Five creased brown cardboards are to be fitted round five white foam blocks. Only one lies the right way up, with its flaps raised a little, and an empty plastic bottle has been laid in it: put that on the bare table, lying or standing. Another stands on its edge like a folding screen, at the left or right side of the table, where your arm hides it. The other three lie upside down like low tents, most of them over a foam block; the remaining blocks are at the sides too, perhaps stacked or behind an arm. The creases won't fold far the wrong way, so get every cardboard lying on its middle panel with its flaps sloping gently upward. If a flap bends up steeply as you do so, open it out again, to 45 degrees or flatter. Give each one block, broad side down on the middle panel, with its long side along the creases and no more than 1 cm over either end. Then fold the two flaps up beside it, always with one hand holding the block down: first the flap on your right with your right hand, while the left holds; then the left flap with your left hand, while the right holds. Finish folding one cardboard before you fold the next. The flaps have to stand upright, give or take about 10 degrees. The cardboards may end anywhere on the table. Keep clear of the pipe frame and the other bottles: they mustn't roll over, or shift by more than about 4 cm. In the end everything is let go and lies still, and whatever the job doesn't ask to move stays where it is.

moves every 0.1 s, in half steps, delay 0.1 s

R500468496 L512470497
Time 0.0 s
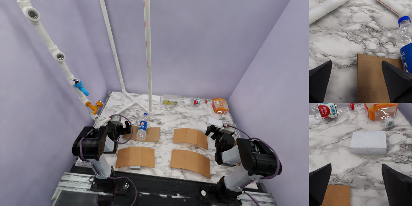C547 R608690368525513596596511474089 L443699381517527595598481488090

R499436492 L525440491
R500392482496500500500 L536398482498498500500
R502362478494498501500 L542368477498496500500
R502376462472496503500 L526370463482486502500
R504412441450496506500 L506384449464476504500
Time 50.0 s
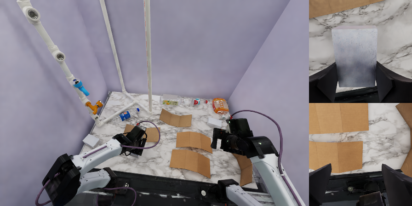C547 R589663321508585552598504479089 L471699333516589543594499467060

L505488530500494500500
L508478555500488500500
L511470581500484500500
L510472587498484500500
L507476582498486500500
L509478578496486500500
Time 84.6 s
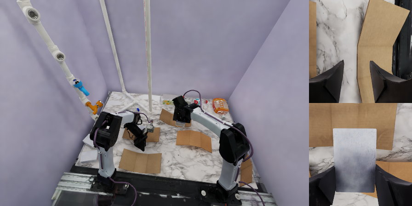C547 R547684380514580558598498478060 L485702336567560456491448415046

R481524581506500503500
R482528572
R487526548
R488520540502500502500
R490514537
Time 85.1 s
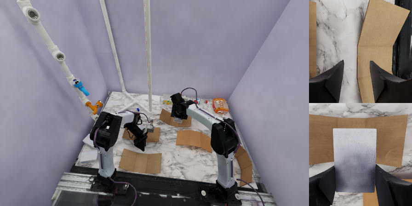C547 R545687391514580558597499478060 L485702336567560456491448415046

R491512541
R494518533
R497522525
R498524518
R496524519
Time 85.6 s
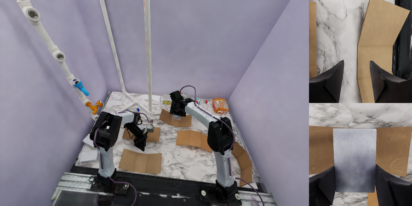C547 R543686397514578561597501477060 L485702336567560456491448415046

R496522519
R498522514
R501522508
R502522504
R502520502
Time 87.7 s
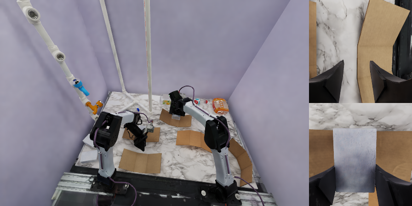C547 R543690400514580559597500478060 L485702336567560456491448415046

R500496502
R500496500
R500496500
R500496500
R500496500
R501508494
R501520490
R503542488
R506556483
R506548485
R503536494
R502530498
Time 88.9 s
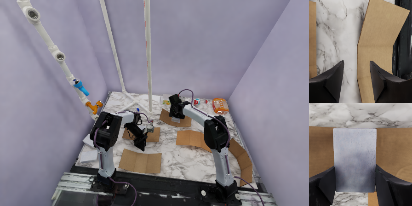C547 R544698398514580558597499478060 L485702336567560456491448415046

R502530496
R503530494
R505532491
R505534489
R507538487
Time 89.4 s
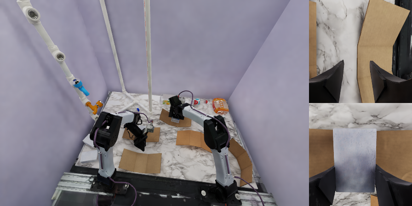C547 R543700400513578561597501477060 L485702336567560456491448415046

R506542485494504497500
R508542485494504497500
R506540485494502497500
R508540485494502497500
R508540483491502495500
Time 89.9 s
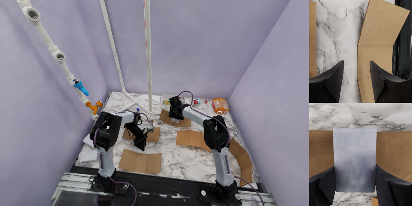C547 R543701400512578562597502477060 L485702336567560456491448415046

R510540483491502495500
R510538483491502495500
R508538483491502495500
R508536483491502495500
R507530487494502497500
R505522491
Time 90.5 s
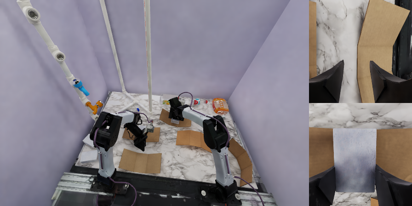C547 R543704399513579560597501477060 L485702336567560456491448415046

R504510496
hold
R500496502
R500496502
R500496502
R500496502
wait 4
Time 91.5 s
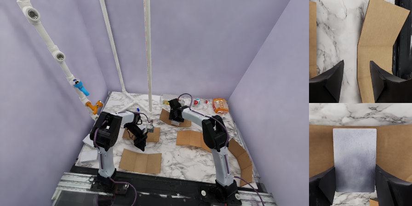C547 R544706398514580559597500476060 L485702336567560456491448415046

hold
R500496500500500500514 L520488500510500499500
R498496500500500500507 L540476498522500498500
R498490500502500500516 L564464497536502494500
R498484502502500500508 L582454499545502493500
R498484502502500502508 L570464510538500494500
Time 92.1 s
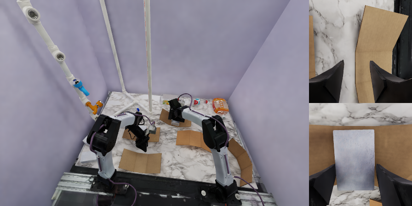C547 R544706398515580559597500476073 L490698334567563461489456411046

R496460504506500503500 L572474516540496494500
R495436507511500507500 L576480518542494495500
R495434507511500507500 L562488515534494496500
R500408502515500508500 L574478518542496493505
R504388500517498510500 L582478527547494491505
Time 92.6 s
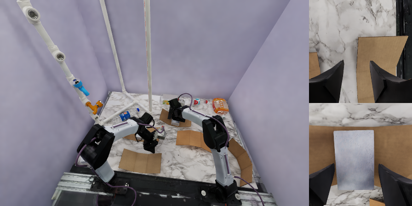C547 R544705398514579560597500476077 L503693331568568472484477404047

R506398497515498510500 L563488523540492494500
R528416477507498507500 L571484520539494492500
R547442456497496506500 L570482528541492489500
R556464443488494503500 L570482528541492489500
R566466438486492504500 L573482522543496489506
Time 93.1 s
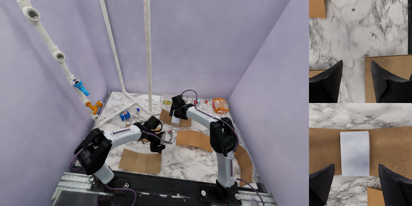C547 R546693395512576564597505476077 L514693331569571486483497402051

R567464436485490506500 L573480526543494487506
R566468428483488506500 L574478528545494487500
R550472440487488506500 L561480527537492488500
R548474440485488506492 L561482527537492488500
R549480434483486506492 L563488527537492488500
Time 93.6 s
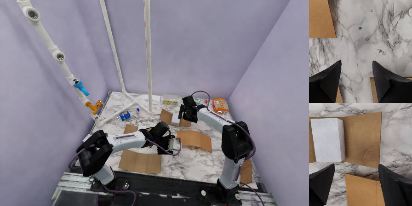C547 R560689386511581558597504476077 L525691330571570498480517403056

R560482425480486504494 L571492522539494488500
R551482436484488504500 L561496521533494488500
R549478436485486506493 L561494523533494488505
R547478432483486506493 L563490525537494488505
R558484421479486506495 L575488522541496485500
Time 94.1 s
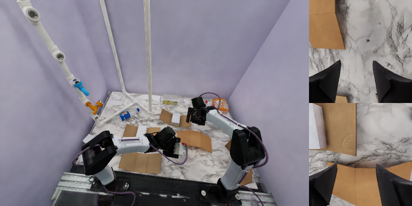C547 R570687377509585552597503478066 L533692330573568509481533408059

R549484432483488506500 L567486521537496486500
R549484430483486506494 L569480524538496484500
R546486428483484506494 L571472526540496483500
R555486417479484506495 L581472523544496483500
R547486430483486506500 L573470522536496484500
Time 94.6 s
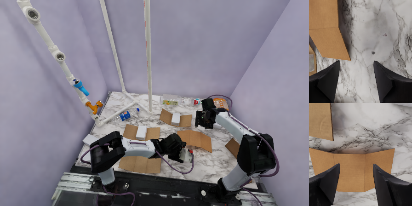C547 R582686367508589544598501480058 L541695329574565518479547414060

R544484429483486506493 L579460525538496480500
R542488427481484506493 L586446529542496475500
R553490416477484509495 L598442527545498473500
R542490427481486508500 L587446521540498475500
R542490425481486508494 L585446521540498477500
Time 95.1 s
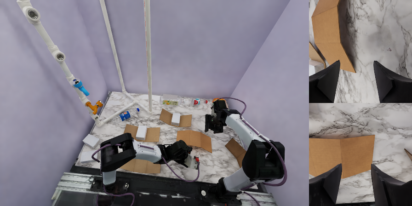C547 R594684357507593536598500481051 L550697329575561526477561424060

R540488423481484508494 L585442523542496475500
R547488416479484508500 L593440520543496475500
R538490427483486508500 L580444517538496476500
R536490426483484510500 L570446518534496476500
R536490424481482510500 L566442519534496476500
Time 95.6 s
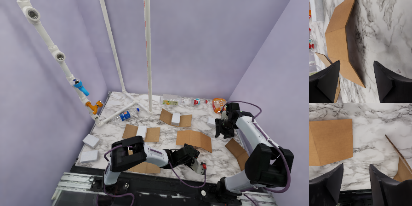C547 R606682346507596528599498483046 L560697329578553534477574437060

R545488416479484512500 L570442518534496476500
R534488428483486510500 L564444513528496477500
R532486430483484510500 L550446513522494479500
R533482432485482510500 L538448514516494480500
R542480425483484512500 L532450515512494481500
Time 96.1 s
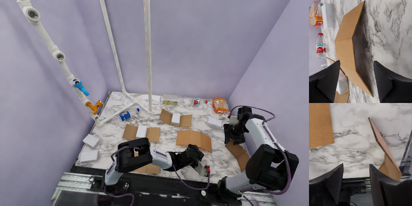C547 R617682335505598517599497487046 L565695329579547538478581446060

R535478438487488511500 L532454513510494481500
R534476442489486511500 L529456511508494481500
R534474448489484509500 L529458511508494481500
R538476445489484509500 L527460509508496483500
R538478447489488509500 L519472506505496487500
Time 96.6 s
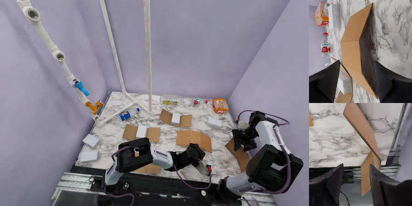C547 R627681324504600509599497489046 L568692331581543541482584448060

R518486464491488511500 L510484503503498492500
R513488470491488511500 L502494502
R509490473491488511500
R513488472491490509500 L498504498
R513488474493492509500 L498508498
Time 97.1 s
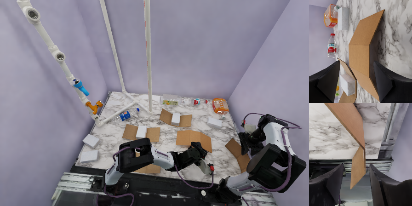C547 R633680318502600505600498493046 L570688331582537543488586450060

R507488477493492509500 L498508498
R506488479495494509500 L498508498
R504488481495494509500 L498506498
R504488481495496509500 L498506498
R502488484495496509500 L498506498
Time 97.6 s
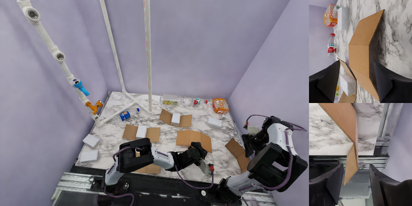C547 R637679315502600502600498494046 L570689331582537543487586450060

R498490486497496508500 L498506498
R495490491497496510500 L498506498
R491490493497496510500 L498504498
R491490493497496510500 L498504498
R489492493499496508500 L498504498
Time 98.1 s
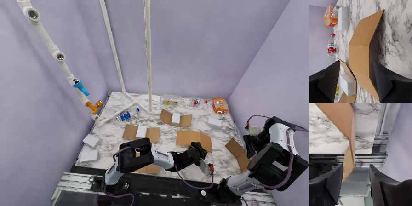C547 R638679314502600501600498495046 L570689331582537543487586450060

R489490493499498508500 L498504498
R489492495499498508500 L498504498
R492494497501500506500 L498504498
R494498501 L498504498
R494502501 L498504498
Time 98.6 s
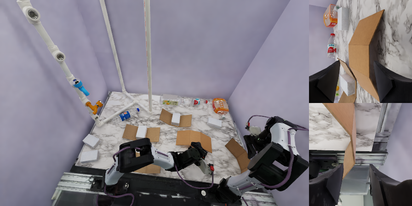C547 R637677313500600499600500496046 L570689331582537543487586450060

R496502502 L498504498
R498502504 L498504500
hold
hold
hold
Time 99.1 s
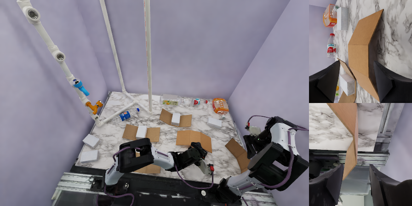C547 R637678313498600500600502496046 L570689331582538543487586450060

L501518508
L504536516
L507556527
L512564537
L516542551
L521512562503500490500
L530478567502502486500
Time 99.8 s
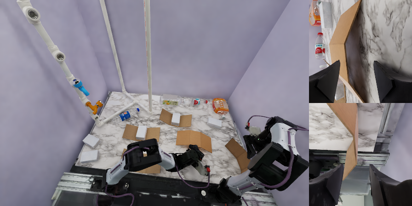C547 R637678313498600500600502496046 L569704334580544542481584449060

L534470569502502486500
L533468563503502488500
L531470557503502490500
L527458541509502489487
L522448532513502490488
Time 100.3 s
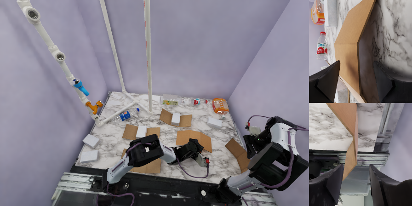C547 R637678313499600500600501496046 L572703345581541542484585449059

L518432532517502490480
L520412538519502490489
L524398552517500488478
L525386562515498486485
L523394558511498487477
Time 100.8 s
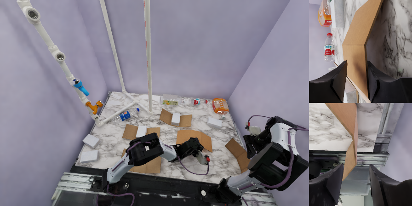C547 R637678313499600500600501496046 L574699349581539543482588455030

L517406548507500487486
L514420533505500487486
L513426523505502487494
L512420517505500487491
L512418515505500487500
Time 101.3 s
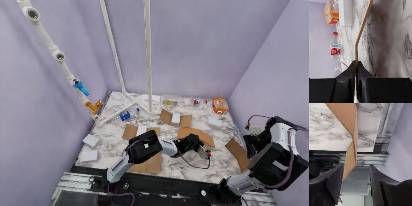C547 R637678313499600500600501496046 L575695354581538544482588457004

L510412517505500487500
L512404517506500485500
L512404517506500483500
L512408517506500483499
L512416517506498483499
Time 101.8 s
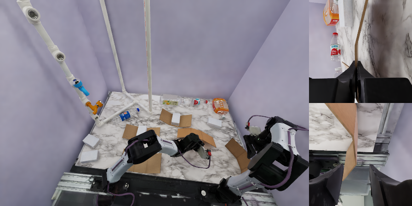C547 R637678313499600500600501496046 L575693354581539544481588456003

L512420519506498483499
L512420519506498483499
L512420519506498483499
L510424517506498485499
L505442511505500487499
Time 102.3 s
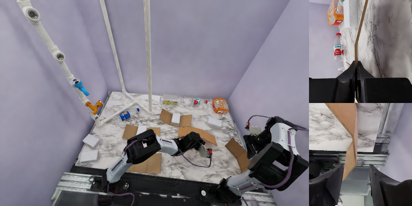C547 R637678313499600500600501496046 L576688355582536544484589457003

L503474506501500494499
L500506500
L500520498
L500520498
L500520498
L500520498
L500518498
L500518498
L500518498
L500518498
L500516498
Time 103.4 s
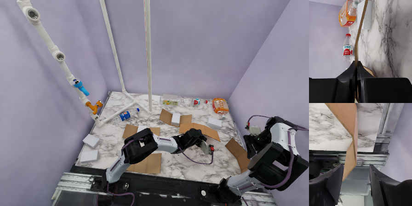C547 R637678313499600500600501496046 L577681356584531545489590459003

L500510498
hold
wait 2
L497492492490498501499
L494484485478496500499
L491472475462494502499
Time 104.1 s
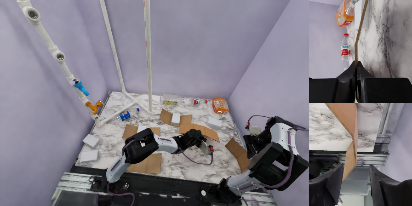C547 R637678313499600500600501496046 L577683356583533545488590457003

L490454467450494502499
L494424460445492498499
L493406455443492496499
L488412449441492496499
L484432443438492503499
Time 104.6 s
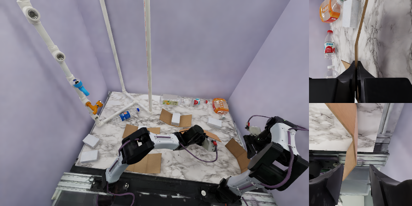C547 R637678313499600500600501496046 L576680353580545539489575435003

L477452440434494507499
L475458440434494507499
L473460439434492507499
L471458441434492507499
L471458441434492505499
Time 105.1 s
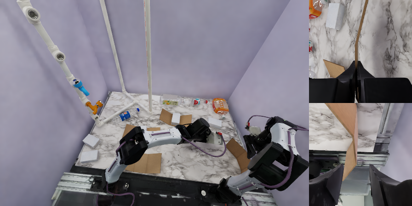C547 R637678313499600500600501496046 L576673344578557524492548413003

L471462443434492505499
L468478445432492508499
L466488447433492510499
L470498447433492510499
L472510445433492510499
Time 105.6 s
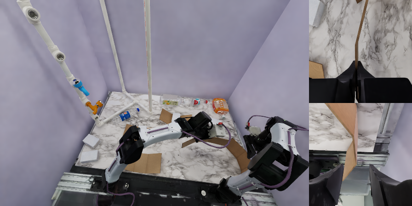C547 R637678313499600500600501496046 L574667336578562507497515401003

L476522444431492512499
L478530444431494512499
L478536446431494510499
L480538446433494510499
L478548446432494508499
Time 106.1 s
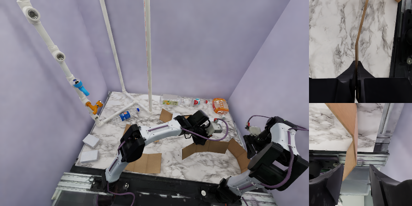C547 R637678313499600500600501496046 L572671329576563488502480402003

L478562444432494508499
L482574446434494507499
L487570453440496505499
L494550464452496501499
L495540472464498500499
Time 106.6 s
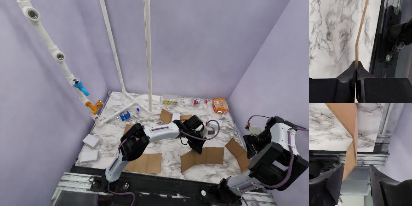C547 R637678313499600500600501496046 L569683321575560471509448415003

L496532480474500499499
L494528485480502498499
L492532487482502500499
L490530487484502502499
L489526489488502503499
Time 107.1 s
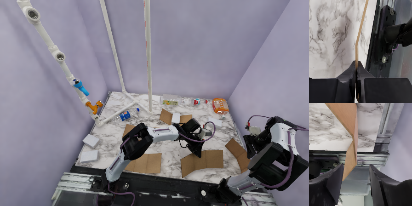C547 R637678313499600500600501496046 L569688319576555465509438422003

L489524491490502503499
L489524493492502503499
L487530491492502503499
L487530491492502505499
L485524492492502505499
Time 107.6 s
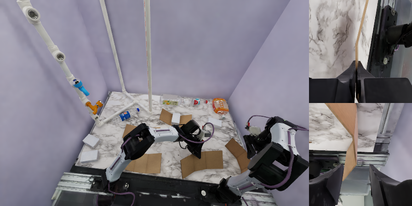C547 R637678313499600500600501496046 L570691318577554464509436423003

L487516493492502505499
L487512493494502505499
L487512493494502505499
L485512494492502505499
L487512493494502505499
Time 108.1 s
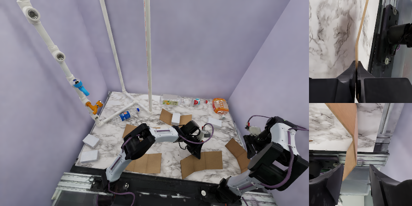C547 R637678313499600500600501496046 L569692318576554464509436424003

L489510495494502505499
L493506495
L495504494
L496502496
L496502498
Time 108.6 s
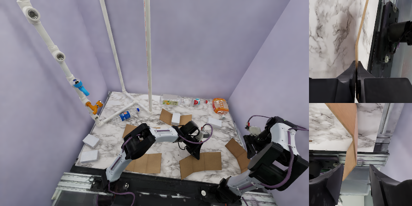C547 R637678313499600500600501496046 L568694318576553462509435425003

hold
hold
hold
hold
hold
